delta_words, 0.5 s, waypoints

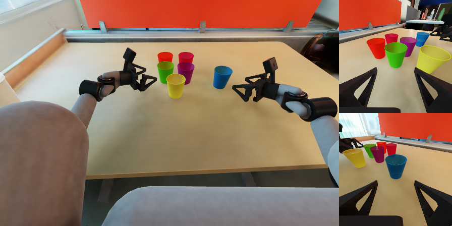R 294 357 512, -61 26 75, 78 0 63, 89. L -86 358 576, 80 21 56, 57 -1 -82, 89. Base. Camera 424, 1 72 69, 100 -1 0

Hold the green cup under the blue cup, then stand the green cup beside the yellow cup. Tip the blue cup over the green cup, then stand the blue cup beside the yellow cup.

R left 10 down 11 away 11 tipaway 0 open 1 L right 12 down 8 away 8 cw 1 B500500500
